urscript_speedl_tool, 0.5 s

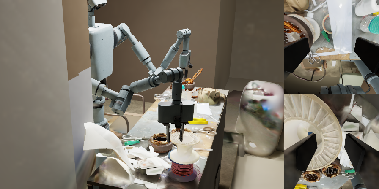R 146 708 1357, -1 100 1, -99 -1 -17, 52. L 282 677 2189, -3 100 3, -33 1 -94, 88. Camera 902, 0 34 94, 100 0 0

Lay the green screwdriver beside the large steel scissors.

speedl(in_tool([-0.101, 0.087, -0.145, 0.00, 0.00, -0.30]), a=5) # right
rq_move(104) # right
speedl(in_tool([0.000, 0.000, 0.000, 0.00, 0.00, 0.00]), a=5) # left
rq_move(1) # left
